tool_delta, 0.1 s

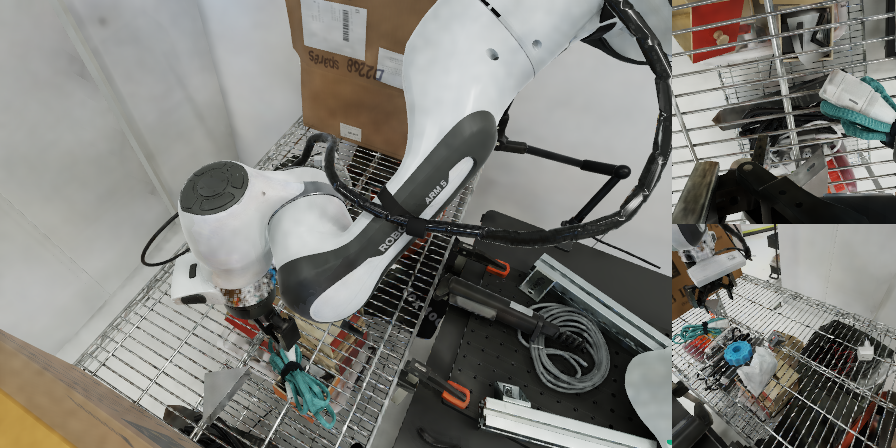R -125 609 244, -1 100 0, 80 1 -60, 88. Camera 693, 0 79 61, 100 0 0

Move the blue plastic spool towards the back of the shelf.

R593551498499501497500
